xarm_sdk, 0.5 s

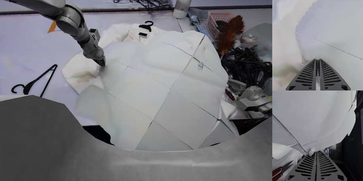R 286 -528 94, 91 31 -29, 27 10 96, 0. L 397 248 122, 27 -4 -96, -16 -99 0, 9. Base. Head 0 60. Camera -110 26 653, 50 1 -86, 0 -100 -1
right.set_servo_cartesian([286.1, -527.9, 93.7, 106.6, 0.4, 108.8])
right.set_gripper_position(0)
left.set_servo_cartesian([396.9, 247.8, 122.1, -179.9, -15.7, -9.0])
left.set_gripper_position(64)
base.move(0.0, 0.0, 0.0)
head.move(0.0, 59.6)

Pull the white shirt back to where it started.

right.set_servo_cartesian([288.0, -522.4, 96.1, 106.3, -0.1, 109.3])
left.set_servo_cartesian([397.0, 249.2, 121.9, -179.7, -15.7, -9.0])
left.set_gripper_position(67)
head.move(0.0, 59.5)
